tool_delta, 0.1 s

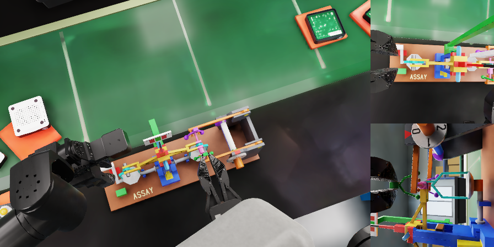R 53 957 201, -33 -14 93, -94 0 -33, 11. L -186 959 168, 24 97 8, 34 0 -94, 21. Camera 1142, 0 96 29, 100 0 0

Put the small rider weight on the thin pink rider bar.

R505500500500500500489 L500500500500500500501
